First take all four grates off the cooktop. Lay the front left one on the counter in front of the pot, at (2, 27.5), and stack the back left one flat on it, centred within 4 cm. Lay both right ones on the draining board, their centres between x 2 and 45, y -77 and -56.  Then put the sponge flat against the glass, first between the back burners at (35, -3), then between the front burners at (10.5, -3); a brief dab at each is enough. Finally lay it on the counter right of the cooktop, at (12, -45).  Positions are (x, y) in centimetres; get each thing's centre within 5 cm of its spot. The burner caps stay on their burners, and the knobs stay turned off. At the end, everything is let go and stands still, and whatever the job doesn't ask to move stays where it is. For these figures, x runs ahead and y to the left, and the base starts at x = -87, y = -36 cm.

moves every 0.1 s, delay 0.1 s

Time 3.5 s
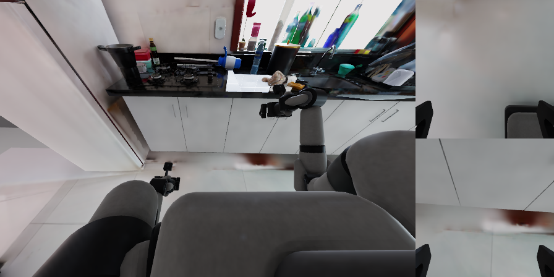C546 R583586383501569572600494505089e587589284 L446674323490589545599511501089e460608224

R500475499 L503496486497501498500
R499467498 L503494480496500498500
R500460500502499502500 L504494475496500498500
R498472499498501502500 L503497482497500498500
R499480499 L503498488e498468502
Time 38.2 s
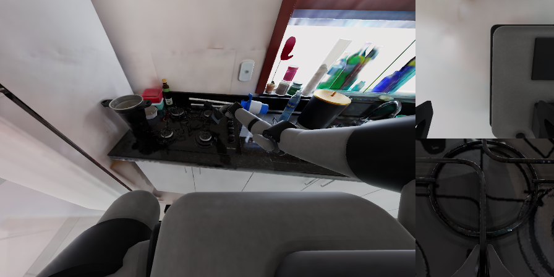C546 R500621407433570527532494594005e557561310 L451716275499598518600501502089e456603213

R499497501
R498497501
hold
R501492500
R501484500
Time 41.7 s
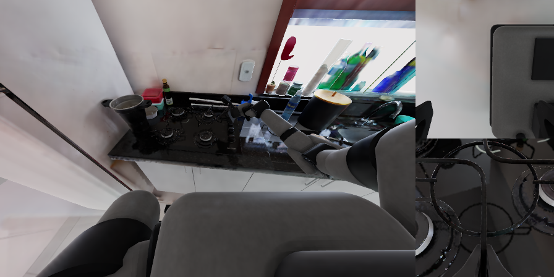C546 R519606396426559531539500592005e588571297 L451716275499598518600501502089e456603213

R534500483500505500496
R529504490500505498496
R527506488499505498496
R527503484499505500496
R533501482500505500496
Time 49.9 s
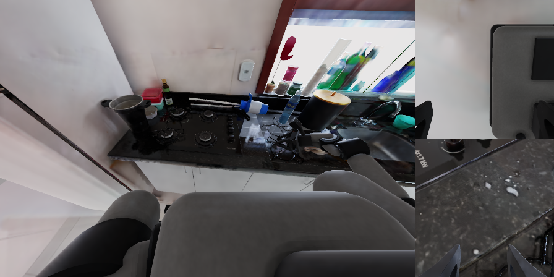C546 R592611355436561547560501580039e615581242 L451716275499598518600501502089e456603213

R472495513501493498500
R464496515501491498500
R478492511502494498500
R479491512502494498500
R472494514501493498500
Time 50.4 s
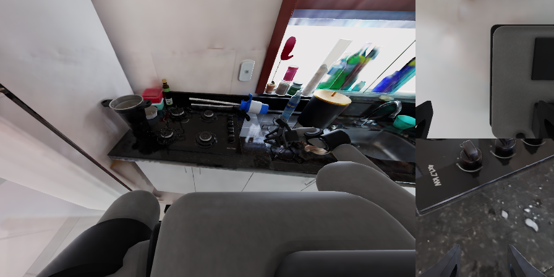C546 R579611360433562540552501586039e617577251 L451716275499598518600501502089e456603213

R464494515501491499500
R482491513502495499500
R482490515502495499500
R473495515501494499500
R463494515501492500500
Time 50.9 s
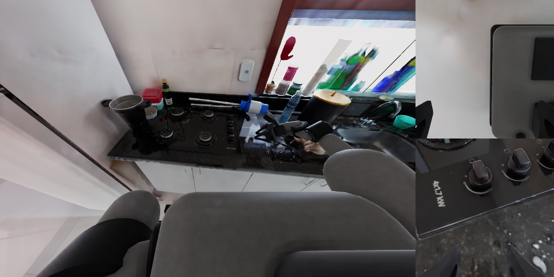C546 R566611365431565532542500591039e617574261 L451716275499598518600501502089e456603213

R478490512502495500500
R479492512501494500500
R473496513500493499500
R462495514500491500500
R476491511501494501500
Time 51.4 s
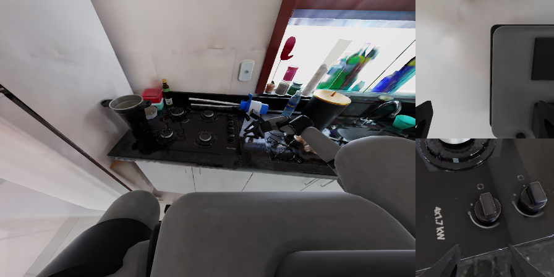C546 R552611370428566524531500595039e612574272 L451716275499598518600501502089e456603213

R478492512501494500500
R472496512500493499500
R462495514500491500500
R472491509501493501500
R475492511501494501500
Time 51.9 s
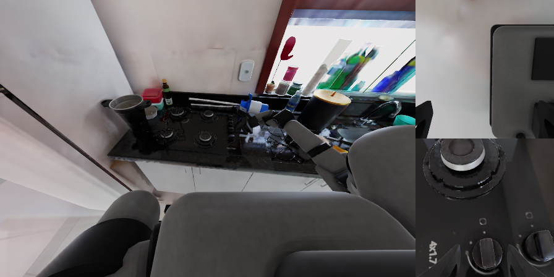C546 R538610376427566516521500598039e603574282 L451716275499598518600501502089e456603213

R471497511500493500500
R464496513500491500500
R471492508501493501500
R478491509501495500500
R480496507500494500500
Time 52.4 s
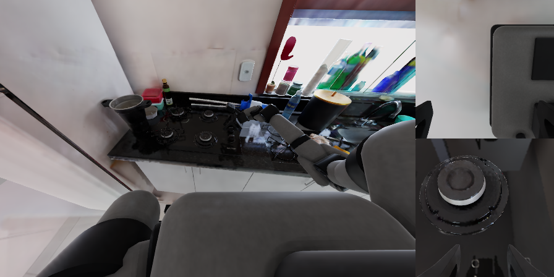C546 R525610381426567509512500599039e594574291 L451716275499598518600501502089e456603213

R480497507500494500500
R480495504500495501500
R485495504500496500500
R490497503500497500500
R491497502
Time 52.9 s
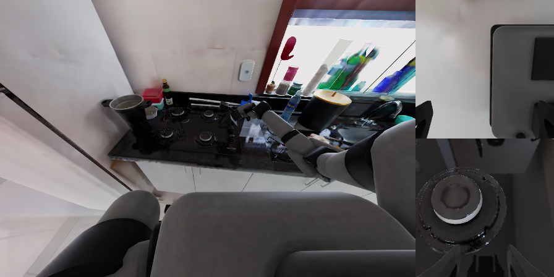C546 R518610384426567504506501600039e588572297 L451716275499598518600501502089e456603213

R491497501501497500500
R491498501500497500500
R491498501500497500500
R491497502500497500500
R494497500
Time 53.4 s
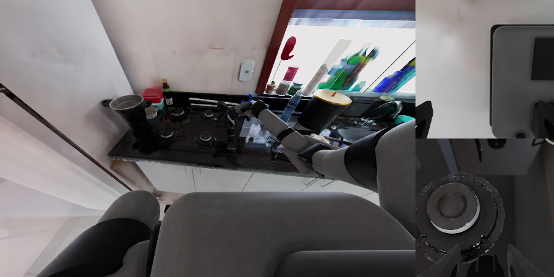C546 R515610385426567502504501600039e585571299 L451716275499598518600501502089e456603213

R497497500
R499498499
R499498499
R498497499
R498497499
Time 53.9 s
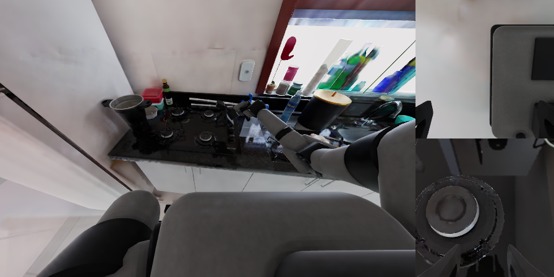C546 R514609385426567502503501600039e584571299 L451716275499598518600501502089e456603213

R499498499
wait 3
B501505504
B502509508
B503514511
B504518513
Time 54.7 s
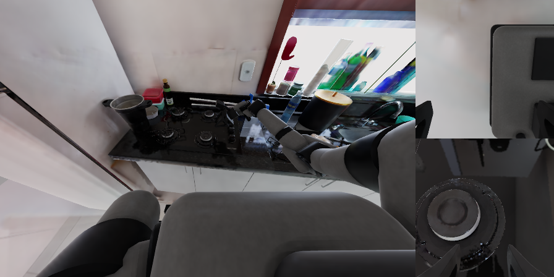C546 R513609385426567501502501600039e584571300 L451716275499598518600501502089e456603213

B504519513
B504519513
B504518513
B505518513
B505518513
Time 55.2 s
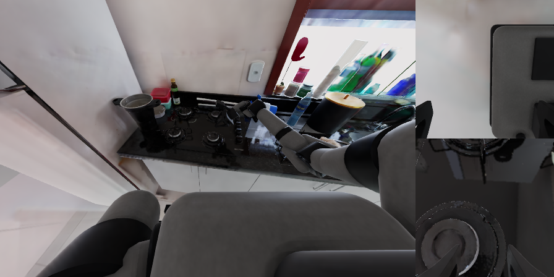C546 R513609385426567501502501600039e584571300 L451716275499598518600501502089e456603213

B505518513
B504519513
B504519513
B504519513
B504518513
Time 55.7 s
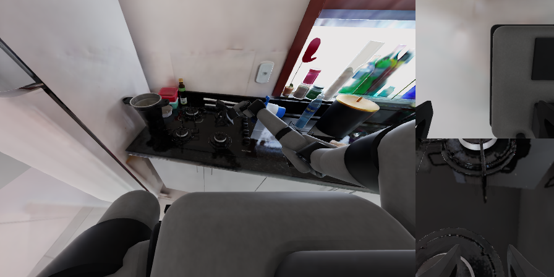C546 R513609385426567501502501600039e584571300 L451716275499598518600501502089e456603213

B504518513
B504518513
B504518512
B504519512
B504519513
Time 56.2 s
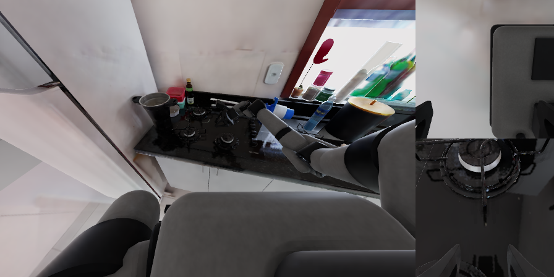C546 R513609385426567501502501600039e584571300 L451716275499598518600501502089e456603213

B504519513
B504518513
B504518513
B504518513
B503514509
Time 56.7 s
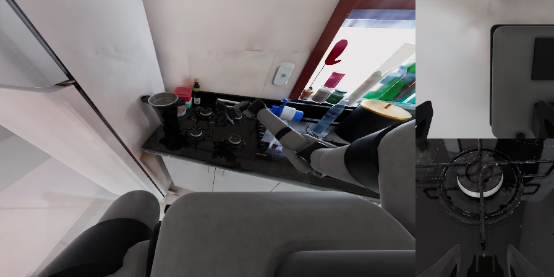C546 R513609385426567501502501600039e584571299 L451716275499598518600501502089e456603213

B502509505
hold
hold
hold
hold
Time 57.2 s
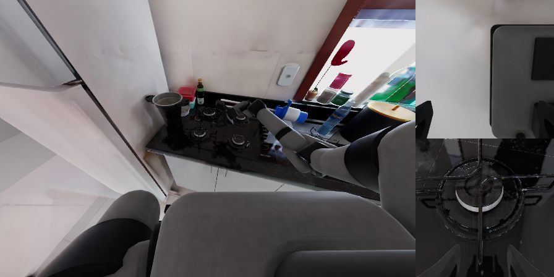C546 R513609385426567501502501600039e584571300 L451716275499598518600501502089e456603213

R497508500500499500500
R495517500501497500500
R493522500
R492521498499498500500
R492518498
R493515499
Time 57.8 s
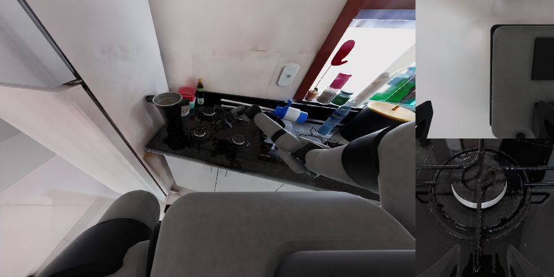C546 R512617385426568499498500600039e580573300 L451716275499598518600501502089e456603213

R494513500
R494513500
R496508500500500500461
R498503501501500501461
R499500502501501500475
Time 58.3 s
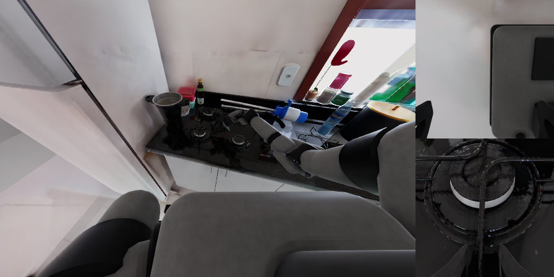C546 R510622385426568497497500600015e578574300 L451716275499598518600501502089e456603213

R499501501500501500495
hold
hold
R500490501
R500481500
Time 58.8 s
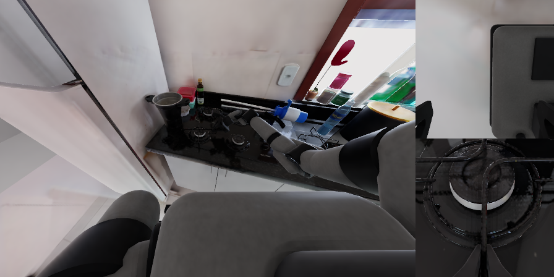C546 R509622385426567498497500600005e578574300 L451716275499598518600501502089e456603213

R497467496
R493459492
R492465491
R492477491
R496491493
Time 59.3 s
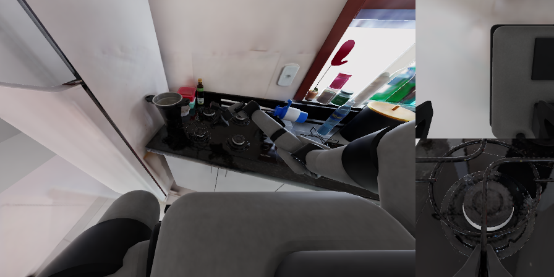C546 R506609382426567499498500600005e581573300 L451716275499598518600501502089e456603213

R499496497
R500496499
R500496499
R500496499
R499495499
R499497500
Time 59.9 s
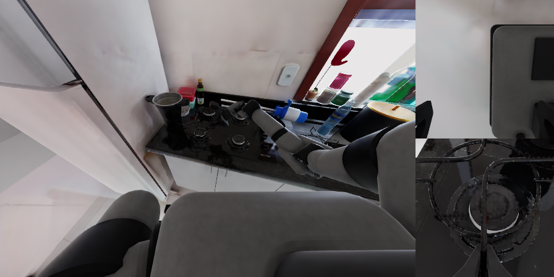C546 R506608380426568498497500600005e582573299 L451716275499598518600501502089e456603213

R500498500
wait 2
R494500493500504500496
R488501486500508500496
R480503476500512501496
R478507472499515500496
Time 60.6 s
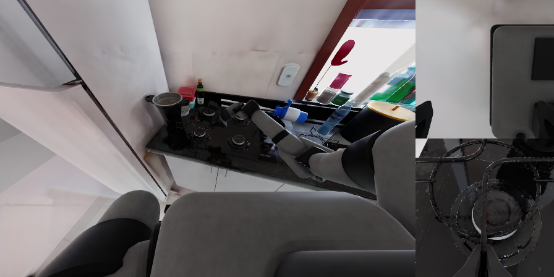C546 R503607377426567505506499600005e584575297 L451716275499598518600501502089e456603213

R482506476499512500496
R481505479500512500496
R478503480500514500496
R476501480501512501496
R468501482501510502496
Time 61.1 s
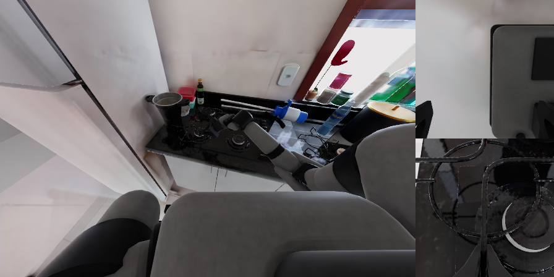C546 R493611365430568521530500596005e581586289 L451716275499598518600501502089e456603213

R468503489501512501496
R465502490501513500496
R473498492501507501496
R472498498501505502496
R471501507501508500496
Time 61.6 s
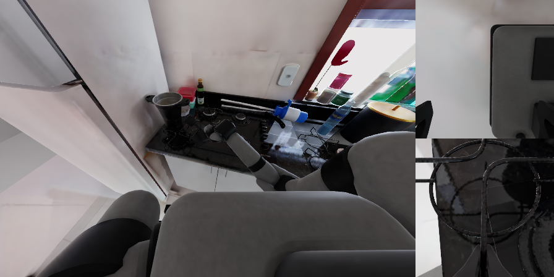C546 R479614357434568532544501590005e567595284 L451716275499598518600501502089e456603213

R462502505501508500496
R468500499500504501496
R473501504501504501496
R474504509501505500496
R471504508501505501496
